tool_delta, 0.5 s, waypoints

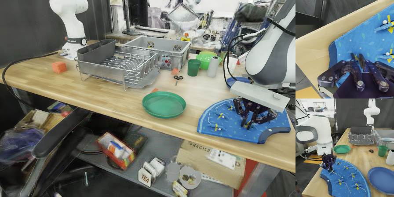R 358 391 447, 1 100 0, -67 0 74, 16. Camera 414, 1 54 84, 100 -2 0

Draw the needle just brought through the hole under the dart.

R507500501500500502484
